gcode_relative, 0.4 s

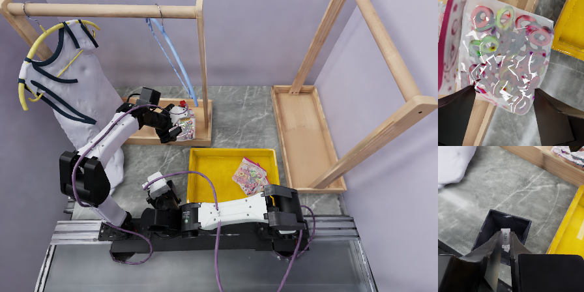R 113 150 169, 81 46 -37, 51 -86 5, 11. L 373 138 148, 28 -53 -80, -94 -32 -12, 72. Camera -123 -39 936, 47 -2 -88, -1 -100 1

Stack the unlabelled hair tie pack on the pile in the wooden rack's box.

T1 G91 G1 X-0.2 Y0.4 Z0.6 A-0.1 B0.1 C-0.2 S0.0
T2 G91 G1 X65.6 Y16.9 Z-19.8 A0.9 B5.1 C0.9 S60.0
